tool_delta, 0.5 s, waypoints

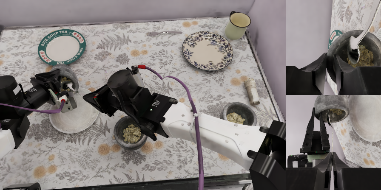R -155 561 296, -68 48 55, 34 88 -35, 2. L -270 590 390, 54 29 79, 12 90 -41, 16. Camera 746, 0 88 47, 100 0 0

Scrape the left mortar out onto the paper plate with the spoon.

R509494531500502501498 L504476499510501507484
